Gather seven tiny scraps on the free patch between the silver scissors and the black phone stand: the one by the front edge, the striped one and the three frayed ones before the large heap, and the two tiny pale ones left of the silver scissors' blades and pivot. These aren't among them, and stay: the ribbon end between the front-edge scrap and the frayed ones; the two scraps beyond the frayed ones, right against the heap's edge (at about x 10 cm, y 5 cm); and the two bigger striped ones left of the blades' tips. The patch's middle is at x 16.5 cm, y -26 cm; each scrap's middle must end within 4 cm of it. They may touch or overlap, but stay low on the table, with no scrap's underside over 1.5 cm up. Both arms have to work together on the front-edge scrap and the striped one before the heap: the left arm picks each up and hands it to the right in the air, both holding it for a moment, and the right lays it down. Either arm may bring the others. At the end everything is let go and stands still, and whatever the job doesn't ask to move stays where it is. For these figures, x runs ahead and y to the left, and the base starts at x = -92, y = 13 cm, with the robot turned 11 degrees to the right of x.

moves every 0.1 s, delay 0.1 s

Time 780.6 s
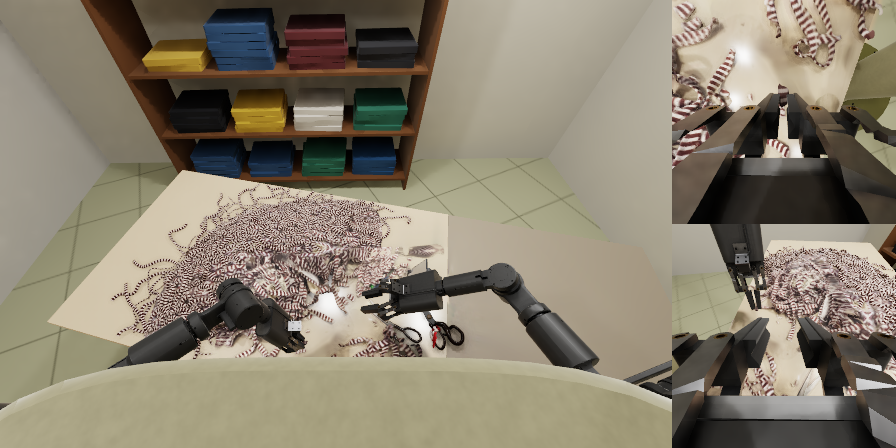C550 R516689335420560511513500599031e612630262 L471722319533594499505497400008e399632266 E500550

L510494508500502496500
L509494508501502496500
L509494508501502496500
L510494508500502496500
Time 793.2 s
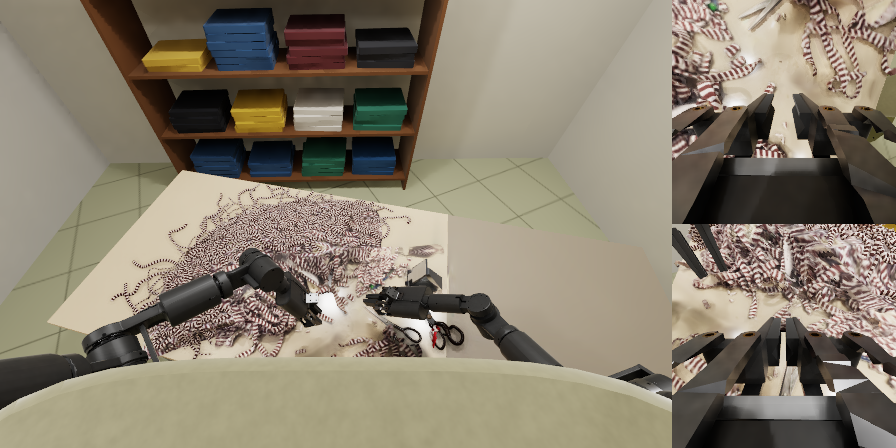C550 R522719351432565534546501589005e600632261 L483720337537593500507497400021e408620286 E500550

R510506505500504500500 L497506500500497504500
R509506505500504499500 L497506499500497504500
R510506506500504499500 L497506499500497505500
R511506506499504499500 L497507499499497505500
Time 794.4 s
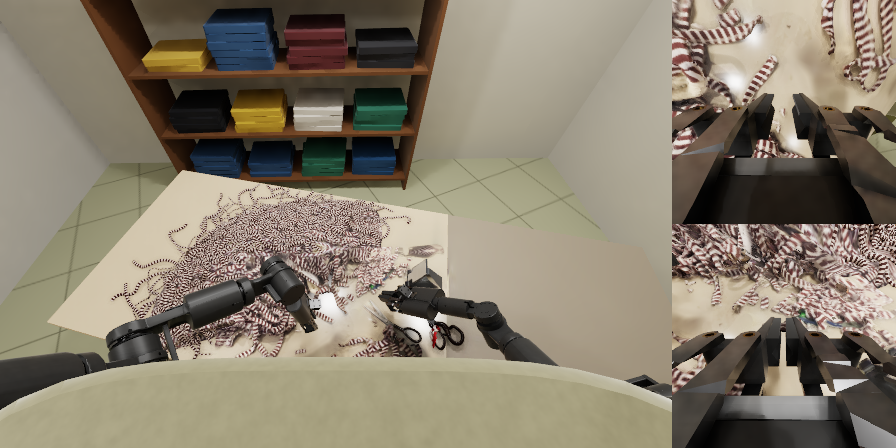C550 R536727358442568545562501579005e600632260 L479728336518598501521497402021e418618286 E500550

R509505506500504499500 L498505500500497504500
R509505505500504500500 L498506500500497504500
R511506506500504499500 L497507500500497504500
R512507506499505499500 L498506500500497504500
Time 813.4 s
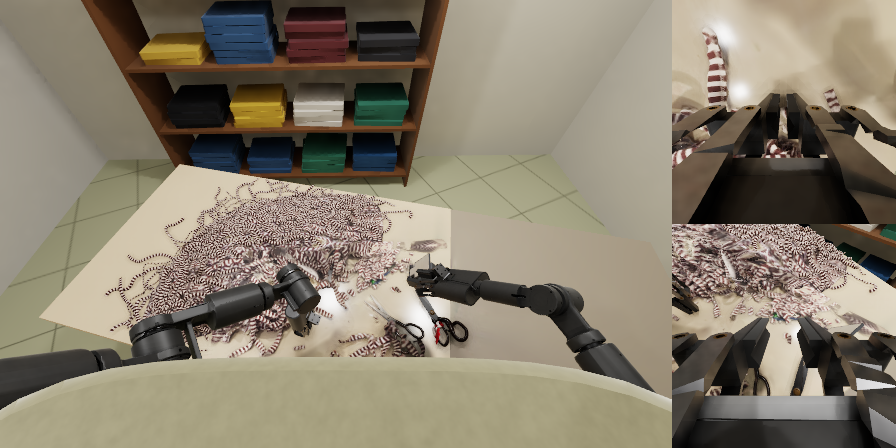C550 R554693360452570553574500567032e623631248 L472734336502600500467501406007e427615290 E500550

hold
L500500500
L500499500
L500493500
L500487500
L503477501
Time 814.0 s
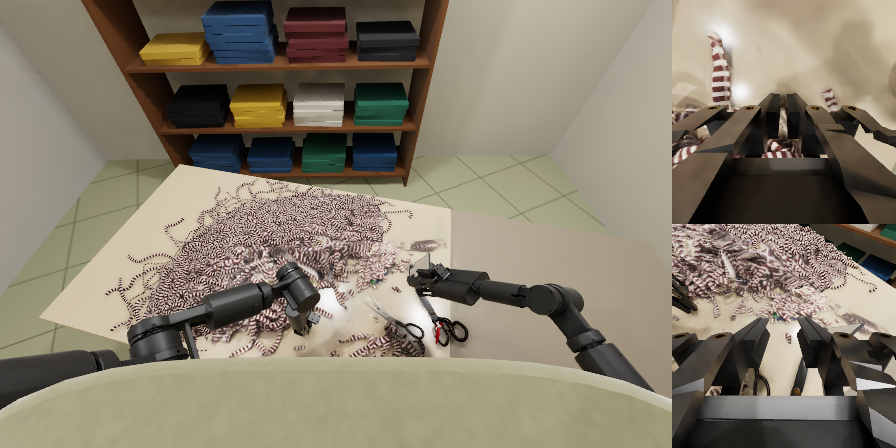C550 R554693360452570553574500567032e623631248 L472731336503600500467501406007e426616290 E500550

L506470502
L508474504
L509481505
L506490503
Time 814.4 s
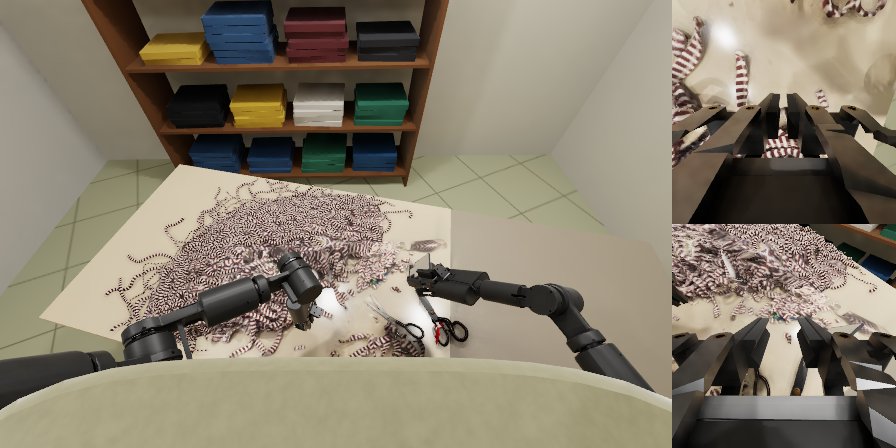C550 R554693360452570553574500567032e623631248 L474722337502600500467500406007e423617290 E500550

L503497501
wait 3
B501500494
B501500488
B501499483
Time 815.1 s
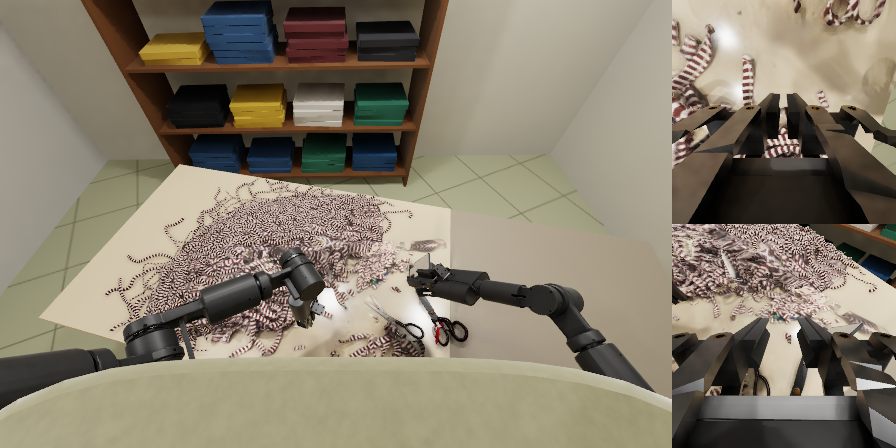C550 R555693359452570553574500567032e624631248 L476720337502600500466501406007e424616291 E500550

B501499481
B500500479
B500500479
B500500479
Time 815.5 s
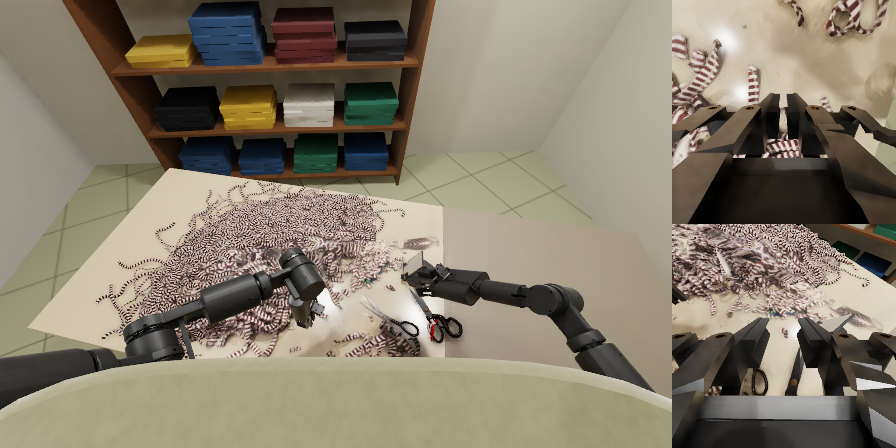C550 R555693359452570553575500567032e624631248 L476720337502600500466501406007e424616291 E500550

B500500479
B500500479
B500500479
B500500479
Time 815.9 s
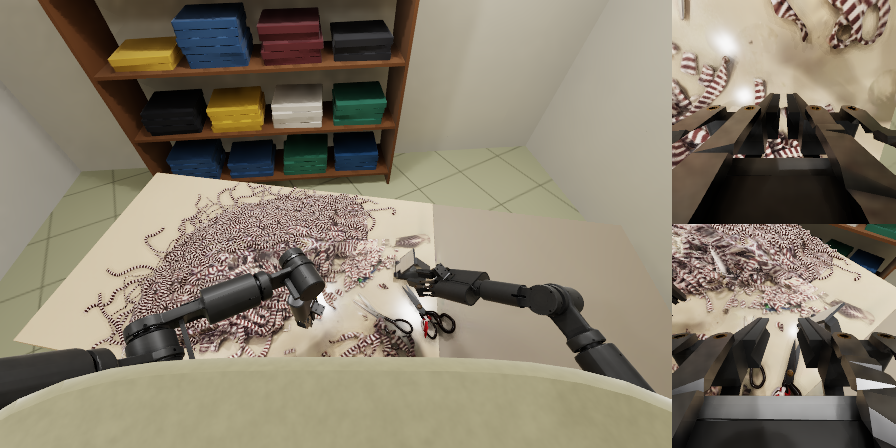C550 R555693359452570553575500567032e624631248 L476720337502600500466501406007e424616291 E500550

B500500479
B500500479
B500500479
B500500479
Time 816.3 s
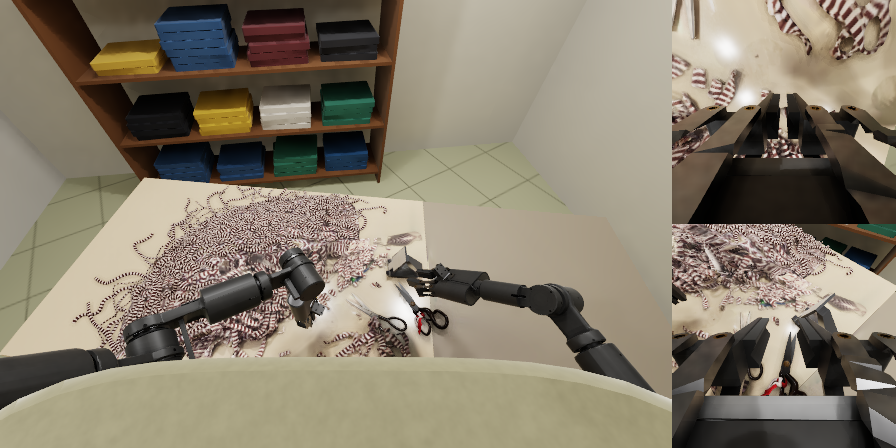C551 R556695357452570553575500567032e624634245 L477722335502600500466501406007e425618289 E500550

B500500479
B500500479
B500500479
B500500479
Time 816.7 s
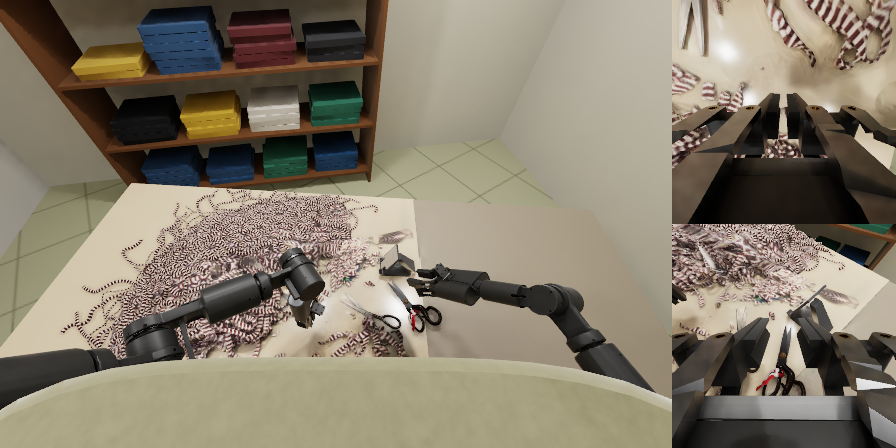C551 R556695357452570553575500567032e624634245 L477722335502600500466501406007e425618289 E500550

B500500479
B500500479
B500500479
B500500478
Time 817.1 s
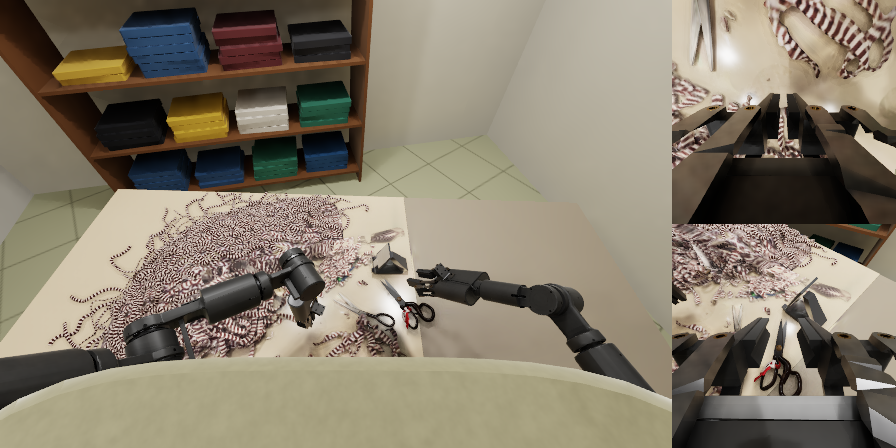C551 R556695356452570554575500566032e624634244 L477722334502600500466501406007e425618288 E500550

B500500479
B500500479
B500500479
B500500479
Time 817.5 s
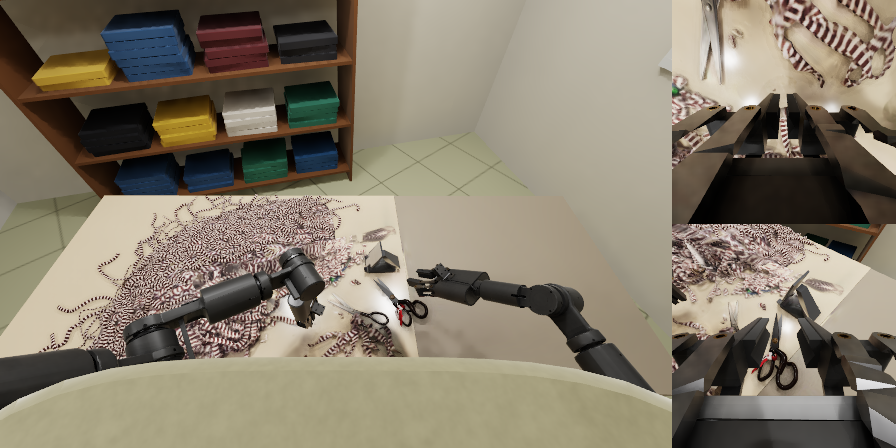C551 R556695356452570554575500566032e624634244 L477722334502600500466501406007e425618288 E500550

B500500479
B500500479
B500500479
B500500478
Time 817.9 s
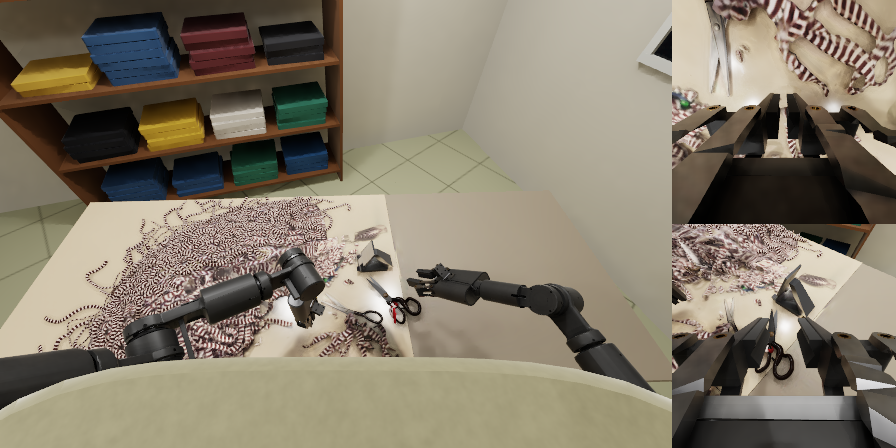C550 R557694360452570553575500567032e625633249 L478721338502600500466501406007e426617292 E500550

B500500478
B500500479
B500500479
B500500479
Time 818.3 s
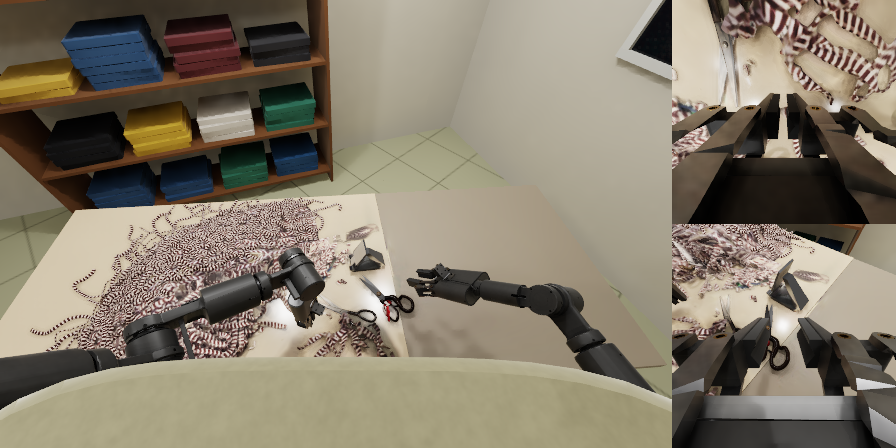C550 R557694360452570553575500567032e625633249 L478721338502600500466501406007e426617292 E500550

B500500479
B500500479
B500500479
B501500479
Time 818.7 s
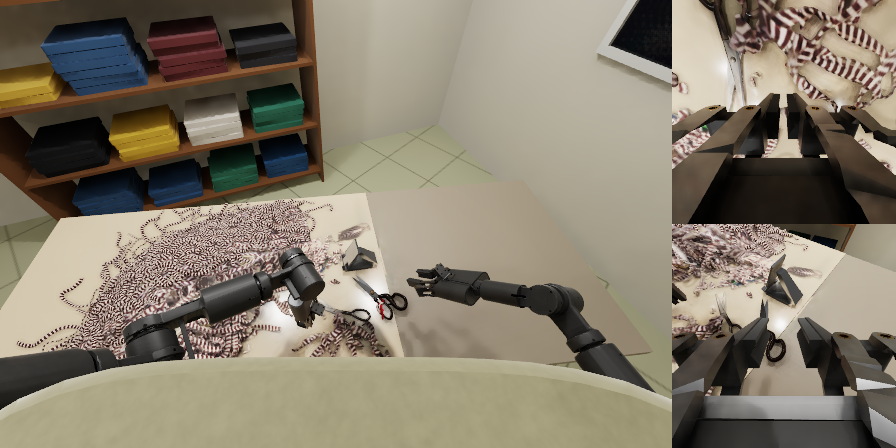C551 R551692354452570554575500566032e619631241 L472719333502600500465501406007e420615287 E500550

B501500479
B500500479
B500500479
B500500479
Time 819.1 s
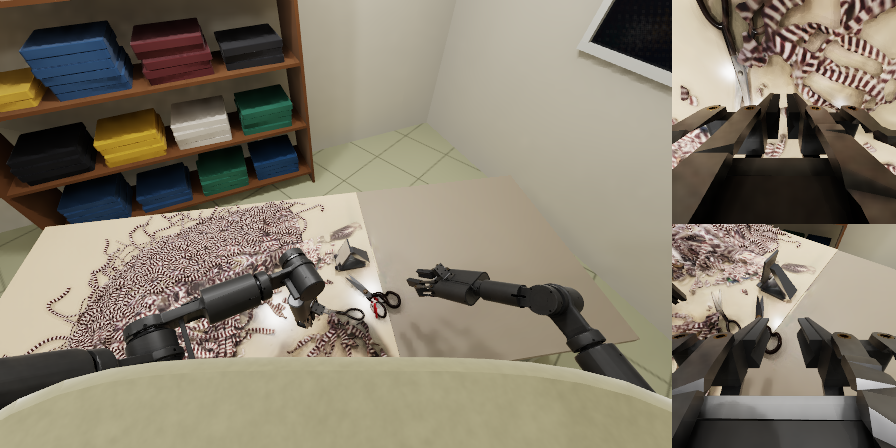C551 R551692354452570554575500566032e619631241 L472719333502600500465501406007e420615287 E500550

B500500479
B500500479
B501500478
B501500478
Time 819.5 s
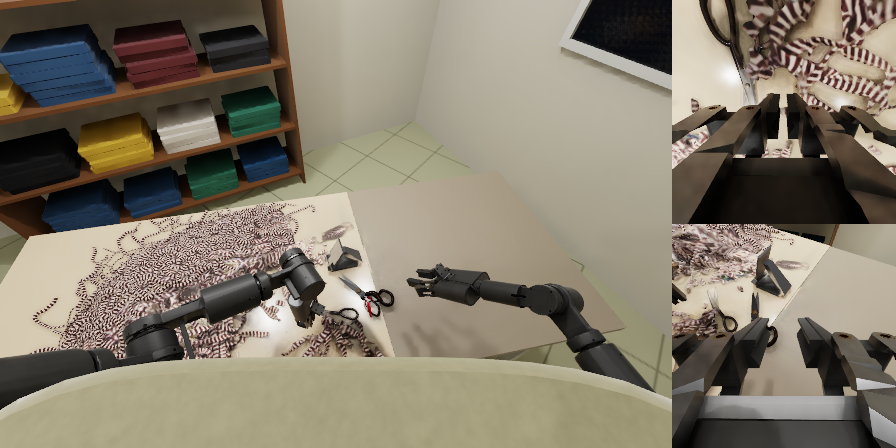C551 R550695354452570553574500567032e619633242 L471722332502600500466501406007e419617285 E500550

B500500479
B500500479
B500500479
B500500479
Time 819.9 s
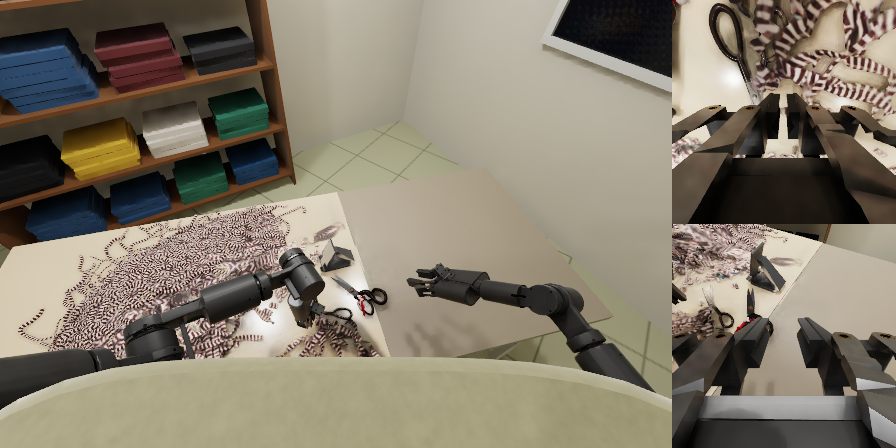C551 R550695354452570553574500567032e619633242 L471722332502600500466501406007e419617285 E500550

B500500479
B500500484
B500500490
B500500495
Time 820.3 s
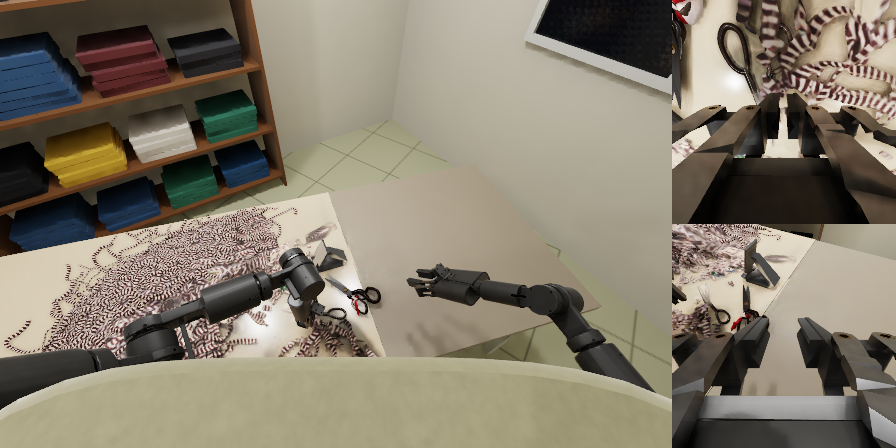C551 R550695354452570553574500567032e619633243 L471722332502600500467501406007e419617285 E500550

hold
hold
hold
L500492513503497498500
L501484525506494495500
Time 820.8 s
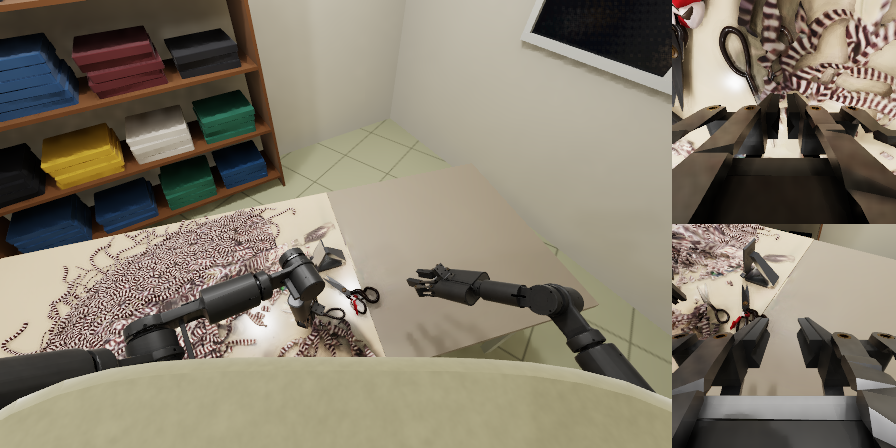C551 R549695354452570553574500567032e619633243 L471721332503600501468502405007e418618285 E500550

L501477537509492493500
L501473544511490492500
L500482532508493494500
L500492518504496497500
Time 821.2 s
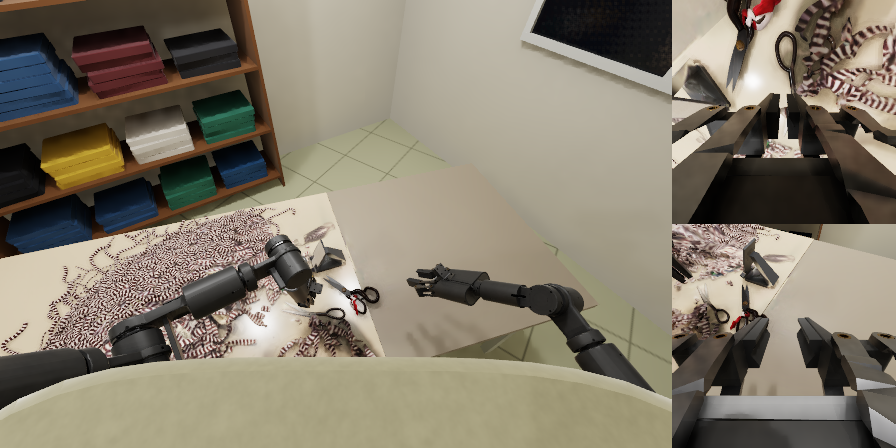C551 R549695354452570553574500567032e619633243 L472712345511599512479514403007e412619285 E500550

L500495513503497498500
L500495514504497497500
L500497509503498498500
L500503508502498498500
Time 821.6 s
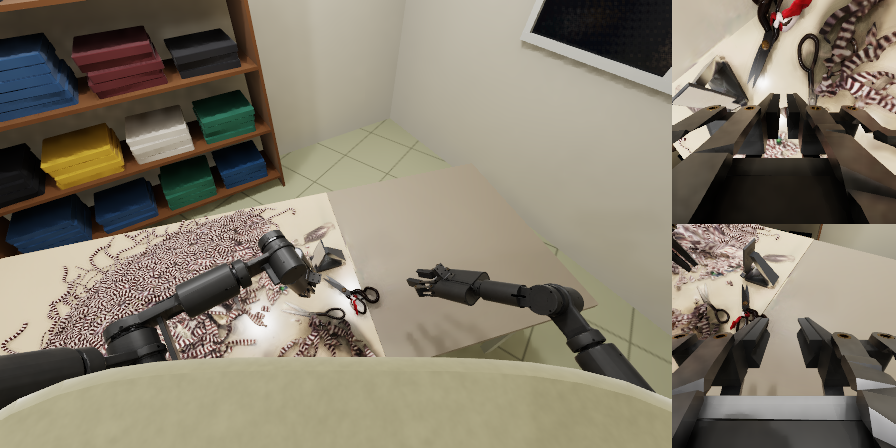C551 R549695354452570553574500567032e619633243 L472709353515597520485522404007e410619285 E500550

L501508510503496497500
L500510511504496497500
L500508509504497498500
L500509508503497498500
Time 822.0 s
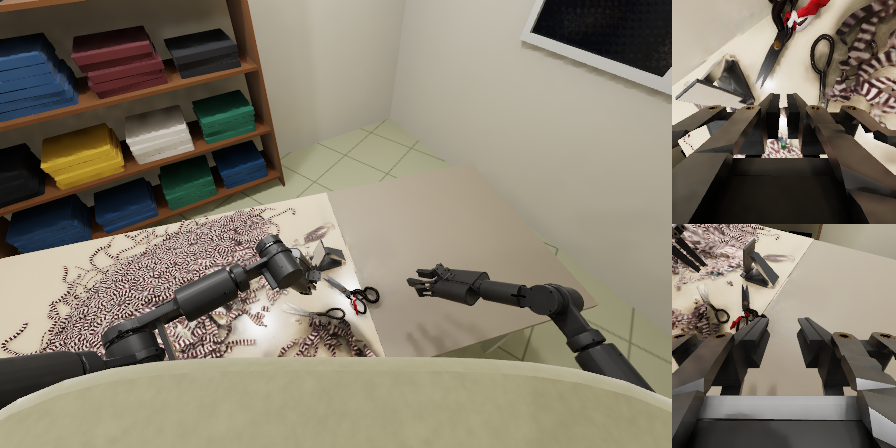C551 R549695354452570553574500567032e619633243 L473710356518595524490526404007e409621284 E500550

L500511508503497497500e496502499
L500513508503497497500e495502499
L500512507503497498500
L500512507503497498500
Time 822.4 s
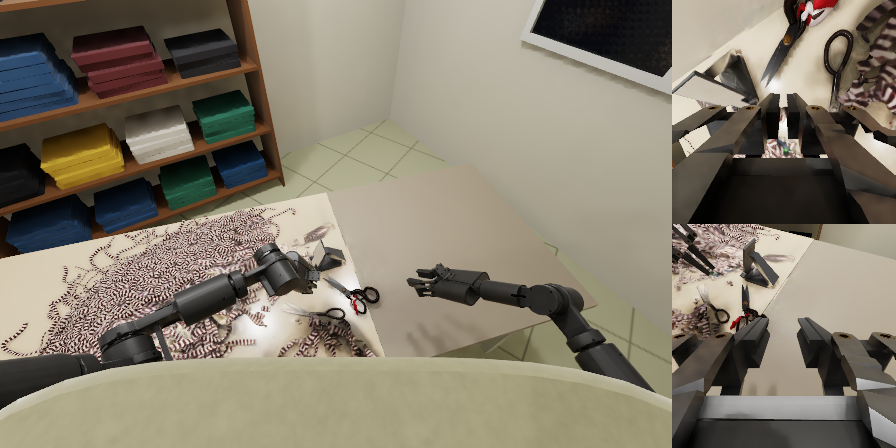C551 R549695354452570553574500567032e619633243 L473715360520593530497531405007e408622283 E500550

L500512508504497498500
L500512508504497497500
L501512507503498497500
L500512507503497498500
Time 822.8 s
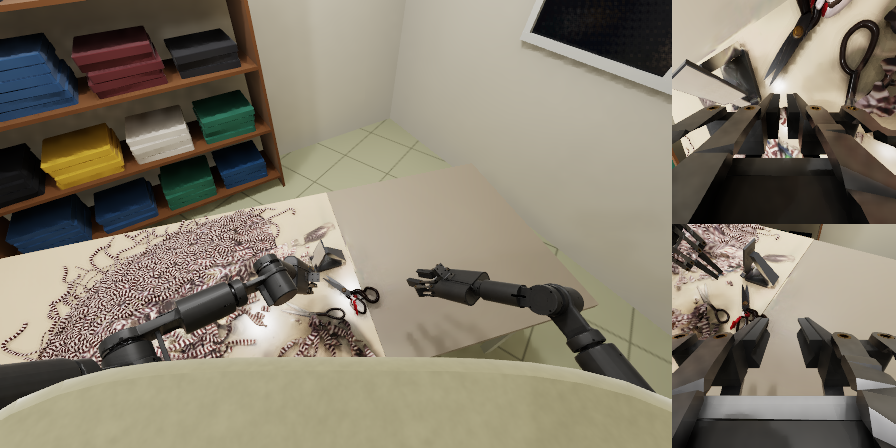C551 R549695354452570553574500567032e619633243 L472720364522591536502536407007e408623281 E500550

L500512508503497498500
L501512508503497497500
L501511507503497497500
L501511506
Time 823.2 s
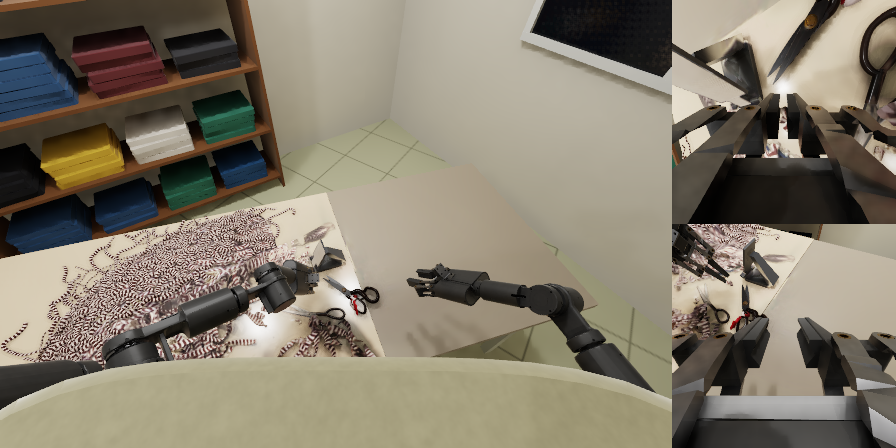C550 R557697358451570553574500567032e627635247 L480727371524588541508540409007e418625284 E500550

L500513505
L501512505
L501509503
L501508501
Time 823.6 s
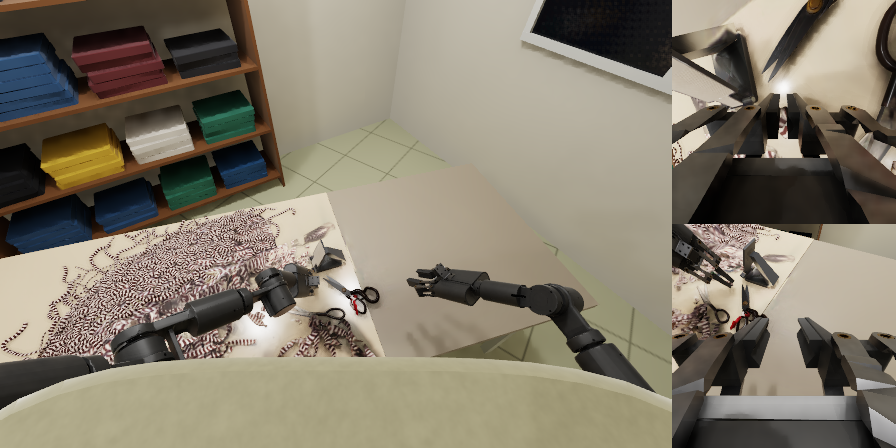C550 R557697358451570553574500567032e627635247 L480733372524588541509540409007e422623286 E500550

L500505500
hold
L500500500500500500514
L500500501500500500514
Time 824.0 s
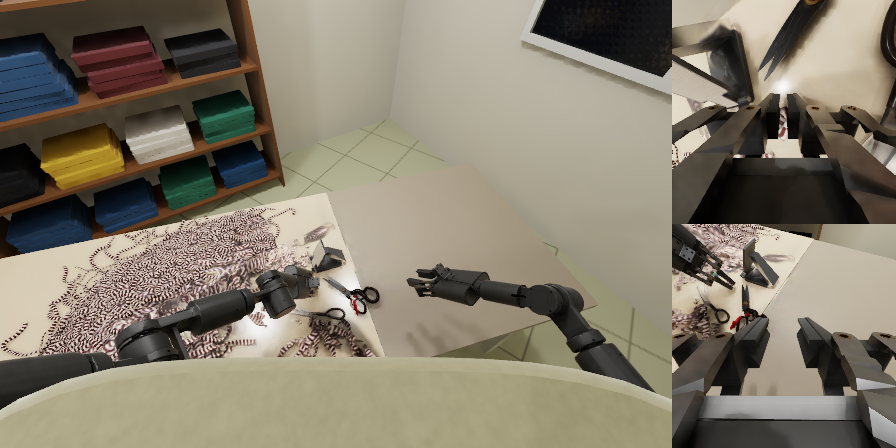C550 R557697358451570553574500567032e627635247 L480734372524588541509540409008e423622287 E500550

L500500501500500500511
hold
hold
hold
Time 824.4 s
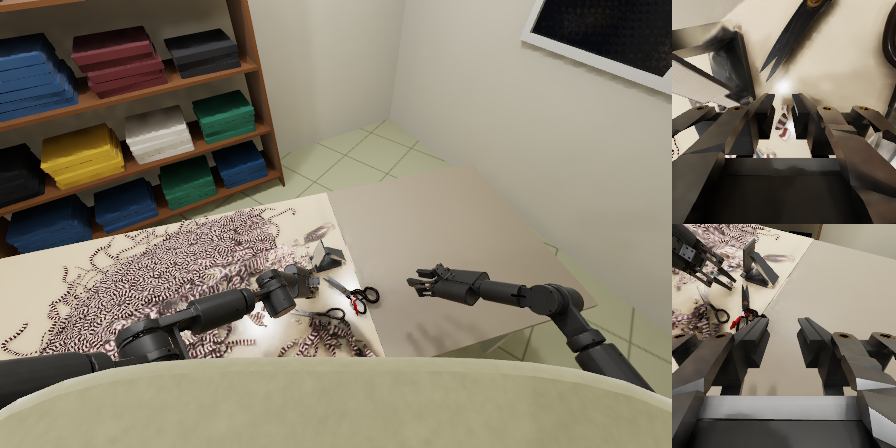C550 R557697358451570553574500567032e627635247 L480734372524588542509541409019e423622287 E500550

hold
L499491497500499501500
L498482495499499501500
L491479482493495503500e479508496
L484479470488491504500e482506498
L484479467488491505500
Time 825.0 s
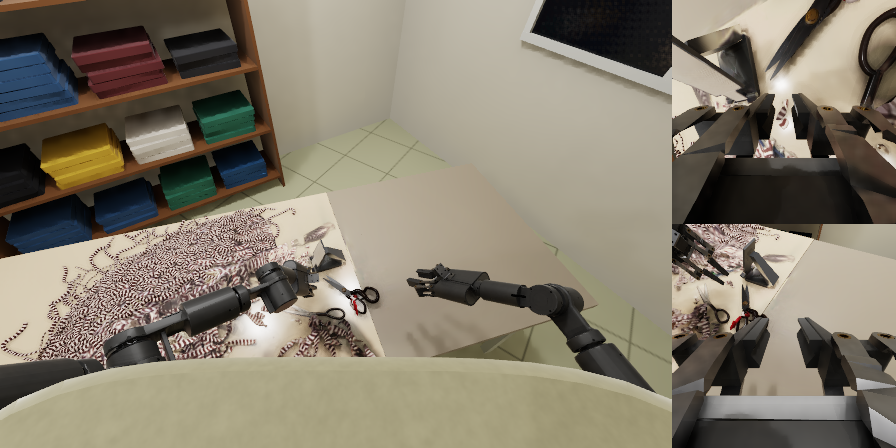C550 R557697358451570553574500567032e627635247 L478726368520591537513535407019e418625285 E500550

L485481468488491505500
L489489476491493503500
L493496484494495502500
L493499487494496502500
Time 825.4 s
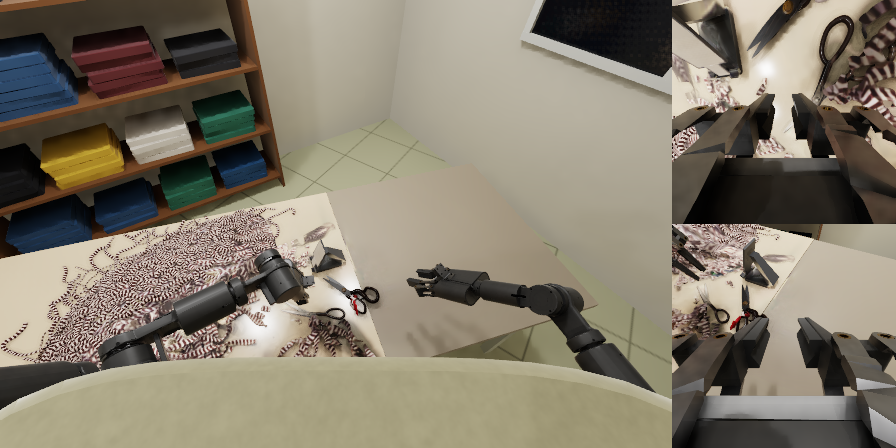C550 R557697358451570553574500567032e627635247 L473720356511596525523523405019e416626284 E500550

L495499489495497502500
L496502490496497502500
L495505489495496502500
L495506488494495502500e501496506
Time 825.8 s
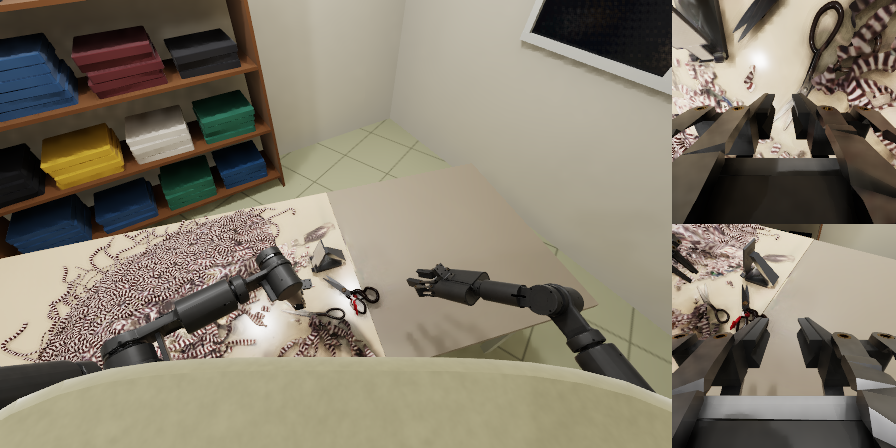C550 R557697358451570553574500567032e627635247 L470720351507598519527516405019e417625284 E500550

L496505489495496501500e500496507
L495506490496497502500
L495507490495496502500
L495507490495496502500
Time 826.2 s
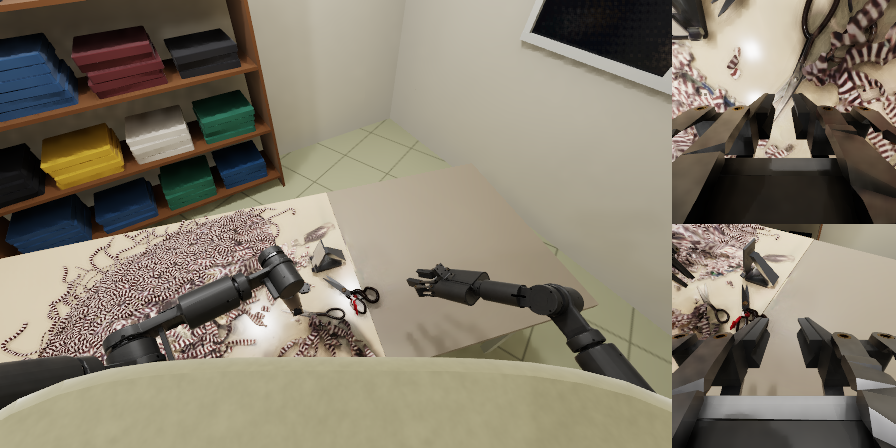C550 R557697358451570553574500567032e627635247 L468723347503599511533510406019e418624286 E500550

L496505491496497501500
L497504493497498501500
L498504495497498501500
L498505495497498501500
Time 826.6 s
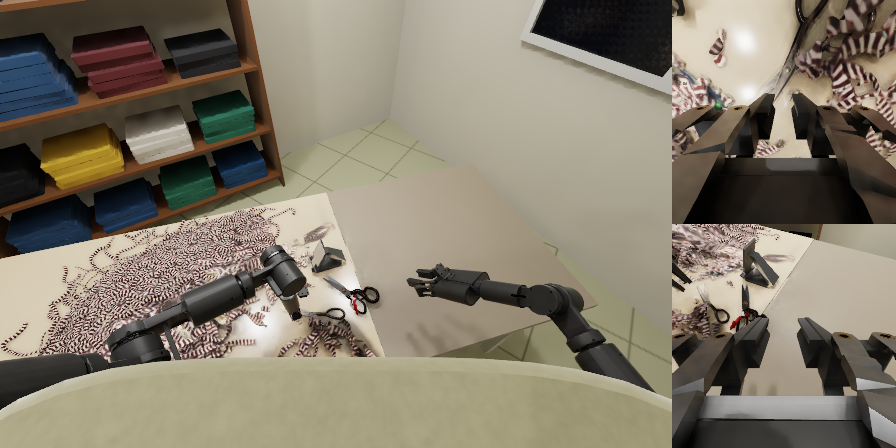C550 R557697358451570553574500567032e627635247 L466725343501600506536505407019e420623287 E500550

L498505495497498501500
L498505495498498501500e500495507
L498504495498498501500e500495506
L499504496498498501500
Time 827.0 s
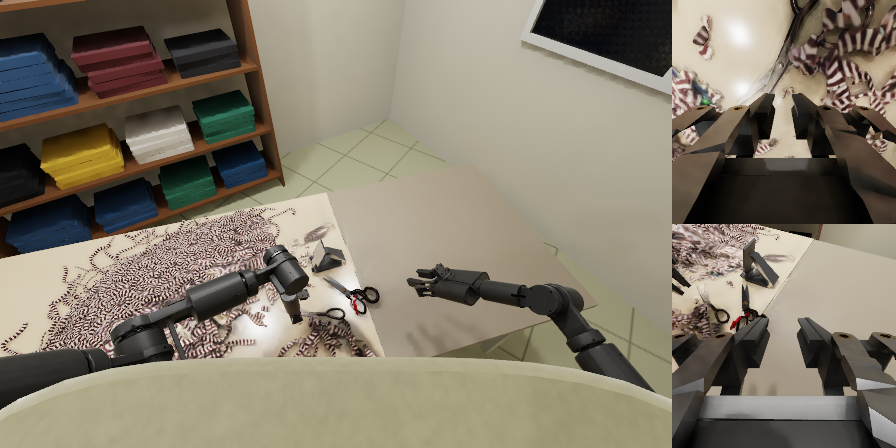C550 R557697358451570553574500567032e627635247 L466727341499600502539502408019e421621289 E500550

L498503497
L500503498
L500505499
L500505500e503496504
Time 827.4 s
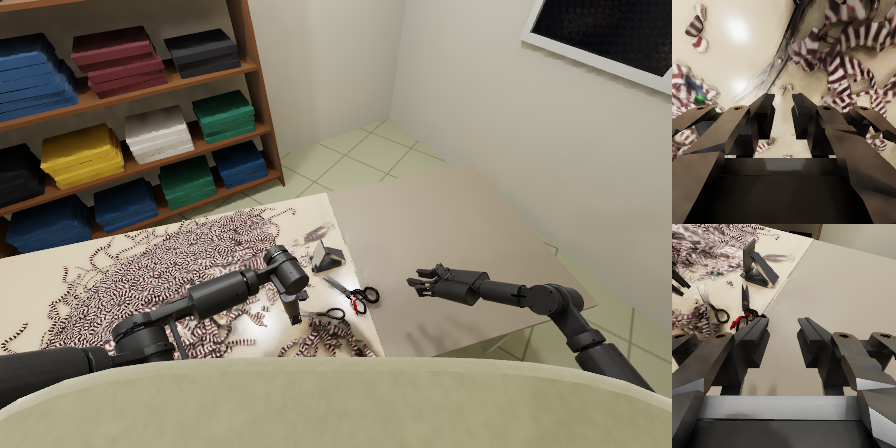C550 R557697358451570553574500567032e627635247 L465728340498600501541501409019e422620289 E500550

L500504500
L500504500
L500505500
L500505500
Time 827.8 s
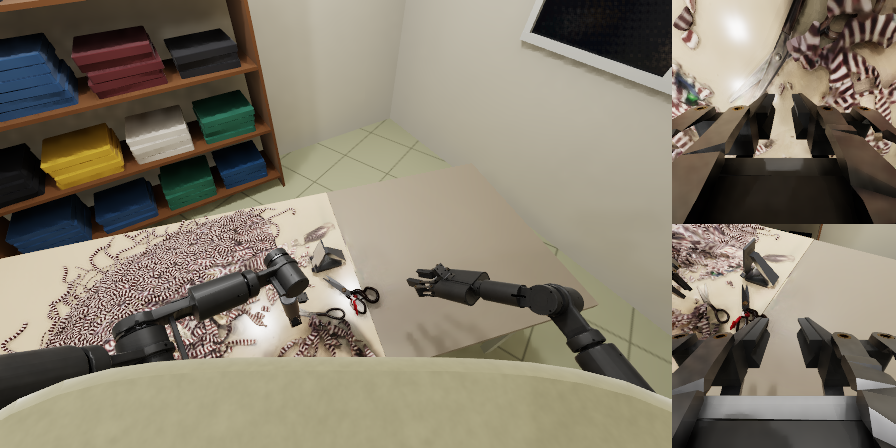C550 R557697358451570553574500567032e627635247 L465730340498600500541501409019e422620290 E500550

L500504500
L500504499
L500504499
L500504500
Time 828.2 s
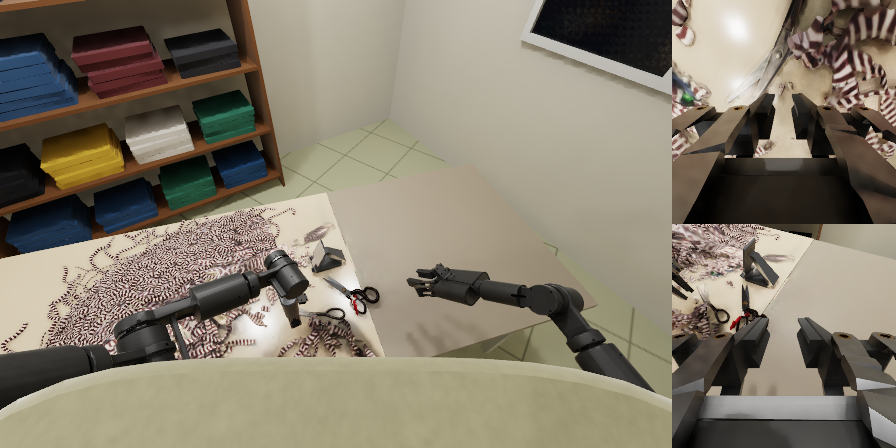C550 R557697358451570553574500567032e627635247 L464732340498600500541501409019e423620290 E500550

L500503500
hold
hold
hold
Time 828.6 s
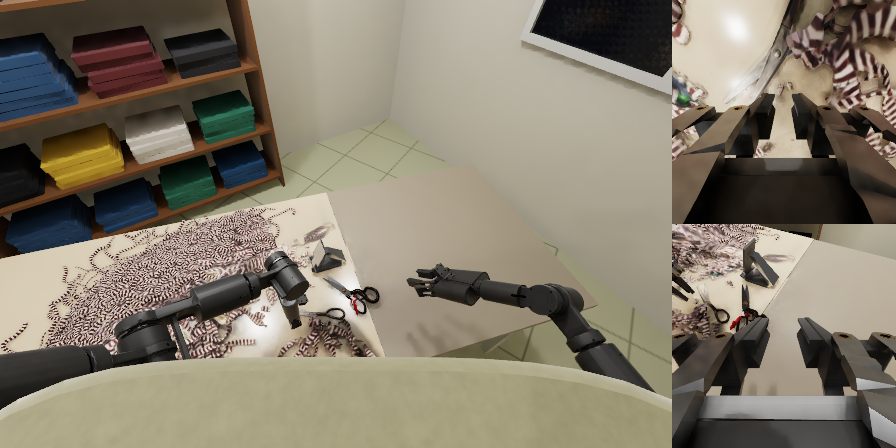C550 R557697358451570553574500567032e627635247 L464733339498600500541501409019e423619290 E500550

hold
L500501501499504500500
L499503501498508500500
L500502501499507500500
L500502501500504500500
L500503501
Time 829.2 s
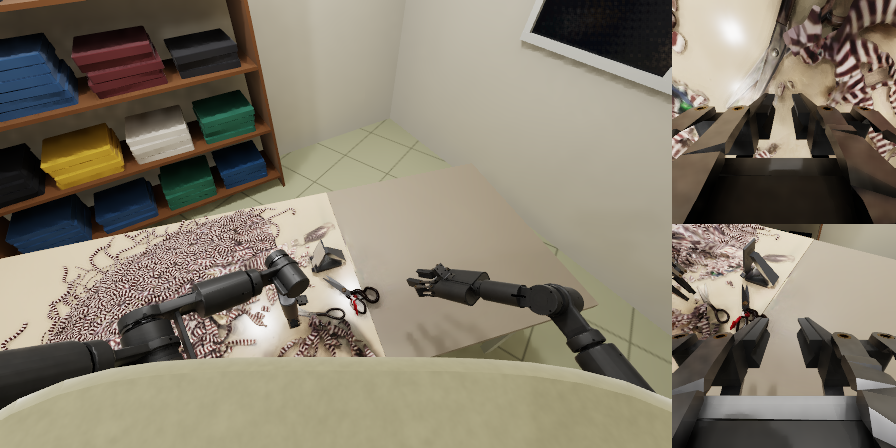C550 R557697358451570553574500567032e627635247 L464733340498600499533500405019e425618291 E500550

L500503500
L500503500
L500504500
L500504500
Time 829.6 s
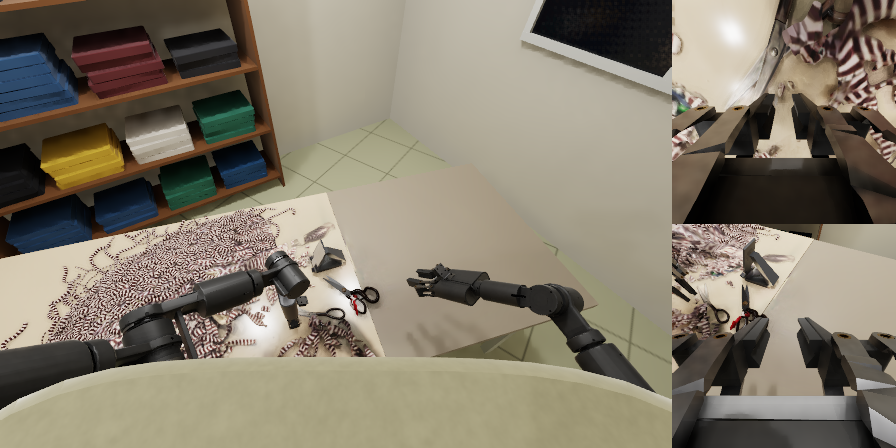C550 R557697358451570553574500567032e627635247 L464735340498600499532500405019e426617292 E500550

L500503500
L500503500
L500504501
L501504500
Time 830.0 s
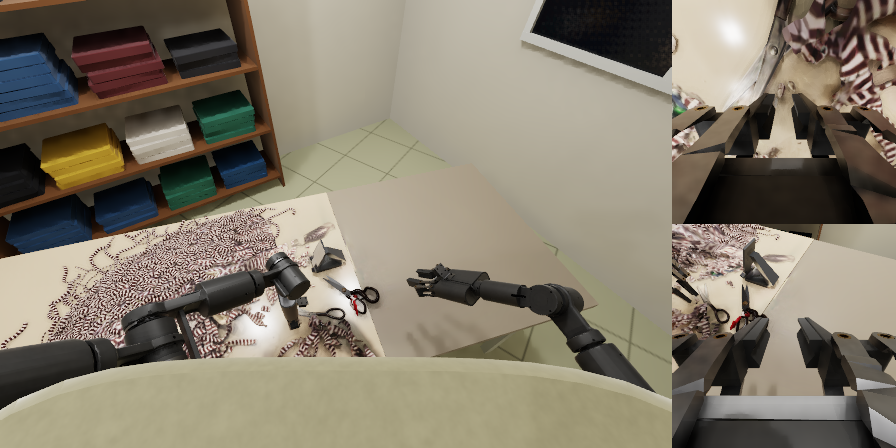C550 R557697358451570553574500567032e627635247 L464736340498600499532500405019e427616292 E500550

L501503500
L500503500
L500503500
L500503500
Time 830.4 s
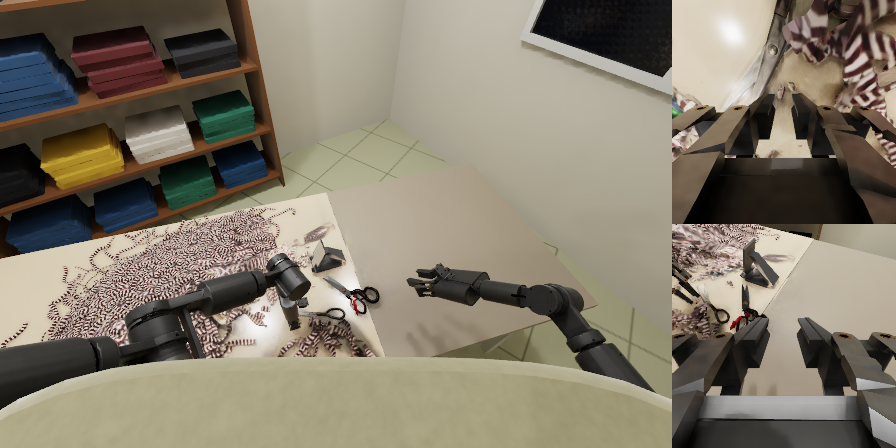C550 R557697358451570553574500567032e627635247 L464737340498600499532500405019e429615292 E500550

L500503501
hold
L500500500
hold
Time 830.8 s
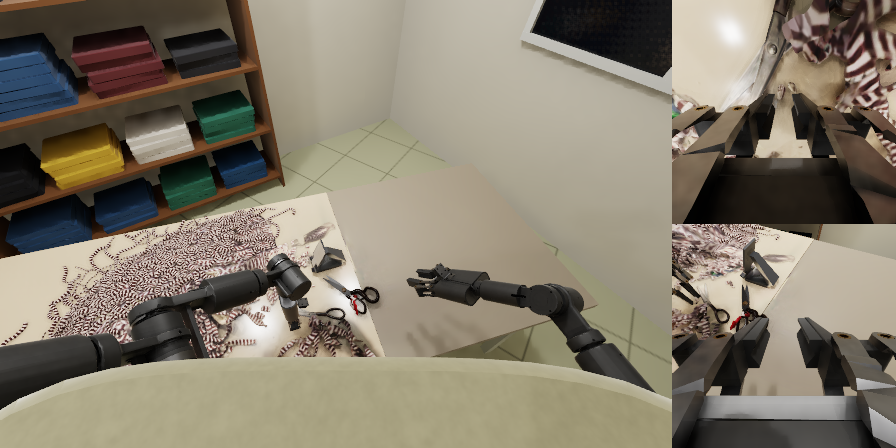C550 R557697358451570553574500567032e627635247 L464738340498600499531500405020e430614293 E500550

hold
hold
hold
Le503498501
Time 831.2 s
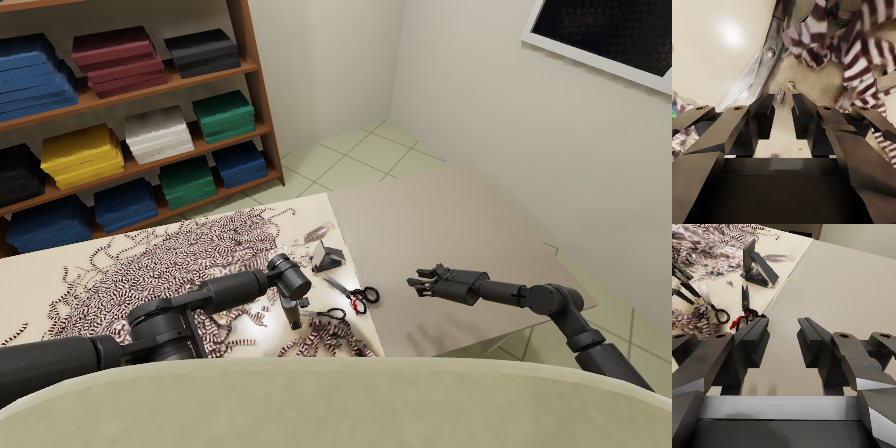C550 R557697358451570553574500567032e627635247 L465738340498600499531500405020e430614293 E500550

hold
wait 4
L500500500500500500495
L500501500500500500495
L500501500500500500495
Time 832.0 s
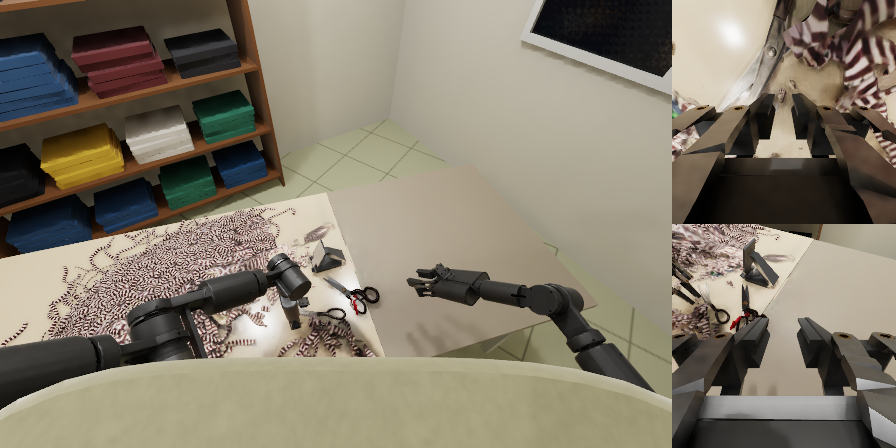C550 R557697358451570553574500567032e627635247 L465738340498600500531500405017e429614293 E500550

L500500501500500500495
L500500500500500500495
L500501500500500500495
L500500501500500500495
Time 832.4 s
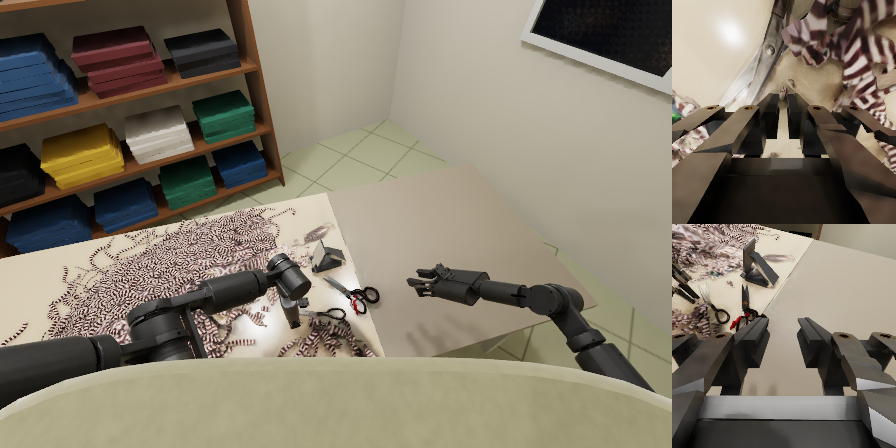C550 R557697358451570553574500567032e627635247 L465738340498600499532500405009e429614293 E500550

L500500500500500500495
L500501500500500500495
L500501500500500500495
L500500500500500500495
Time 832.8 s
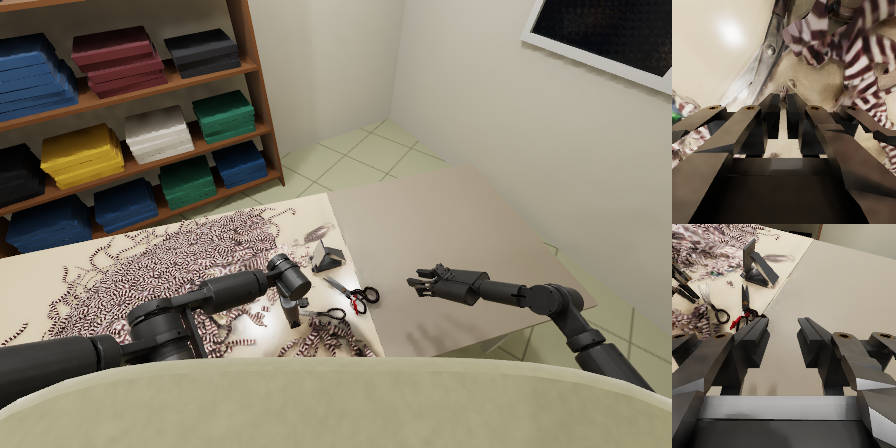C550 R557697358451570553574500567032e627635247 L465738340498600499532500405007e430614293 E500550

L500500500500500500508
hold
L500491500
L500481501
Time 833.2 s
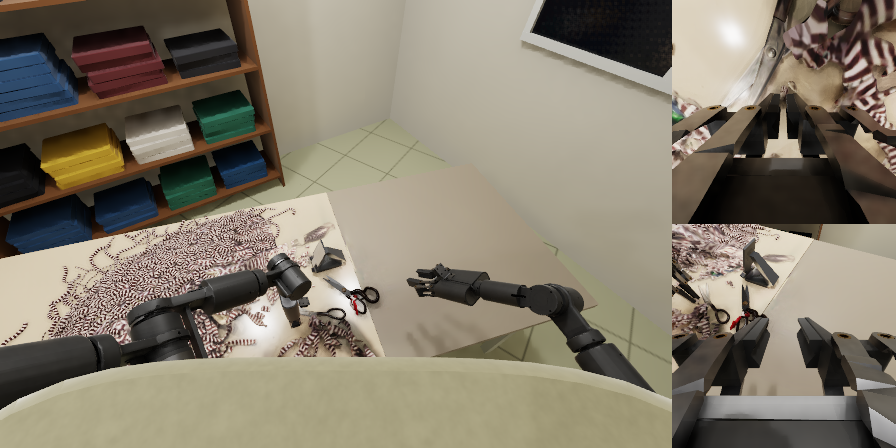C550 R557697358451570553574500567032e627635247 L465737340499600499532500405007e429614293 E500550

L500477506
L502476511
L503485508
L501496502
